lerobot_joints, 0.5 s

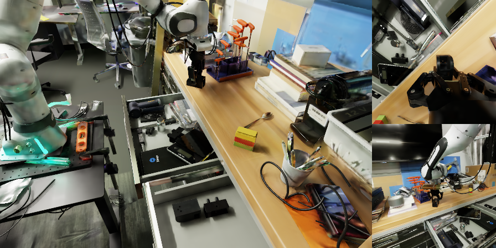R joints 27 32 -15 -98 8 130 50, 654 159 368, 1 -2 -100, 66 75 -1, 51. Camera 363 -742 859, 20 75 -63, 97 -25 0
{"j1.pos": 27.0, "j2.pos": 31.7, "j3.pos": -15.1, "j4.pos": -98.2, "j5.pos": 7.7, "j6.pos": 130.1, "j7.pos": 50.1, "grip.pos": 60}

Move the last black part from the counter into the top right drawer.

{"j1.pos": 26.2, "j2.pos": 31.4, "j3.pos": -14.4, "j4.pos": -97.6, "j5.pos": 8.5, "j6.pos": 129.2, "j7.pos": 48.4, "grip.pos": 4}
